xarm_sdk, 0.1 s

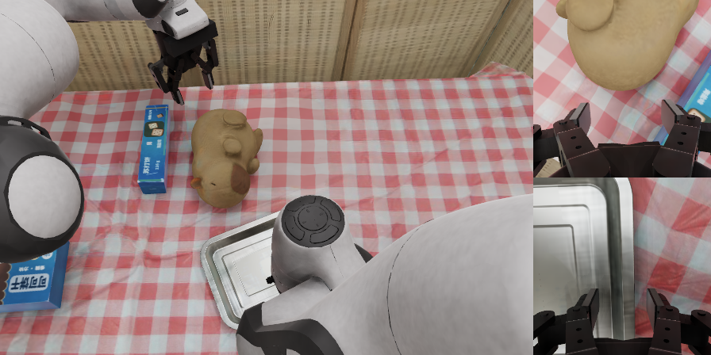R 353 -53 36, 1 0 -100, -91 -42 -1, 42. L 740 167 136, -18 -15 -97, -66 75 1, 62. Camera 152 -11 775, 52 2 -85, 5 -100 0
right.set_servo_cartesian([353.1, -52.7, 35.6, -179.6, -0.3, -64.9])
right.set_gripper_position(419)
left.set_servo_cartesian([740.1, 166.8, 135.8, 179.5, -13.2, -138.5])
left.set_gripper_position(621)

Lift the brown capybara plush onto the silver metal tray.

right.set_servo_cartesian([359.9, -48.0, 85.3, -178.4, 1.5, -73.1])
right.set_gripper_position(619)
left.set_servo_cartesian([740.1, 166.8, 135.8, 179.6, -13.3, -138.4])
left.set_gripper_position(617)
